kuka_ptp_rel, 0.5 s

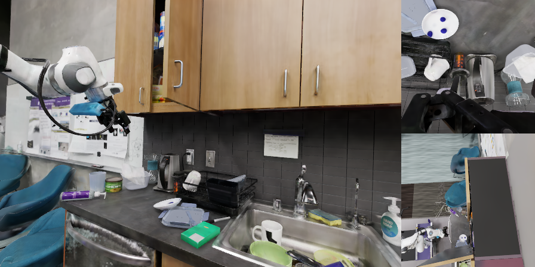R joints 2 -38 13 -141 3 141 13, 481 134 376, 59 4 -81, -3 100 3, 89. Camera -70 -498 381, 91 41 0, 41 -91 3

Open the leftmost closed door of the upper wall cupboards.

PTP_REL {A1 -12.38, A2 7.34, A3 13.55, A4 7.56, A5 -9.46, A6 19.57, A7 11.23}
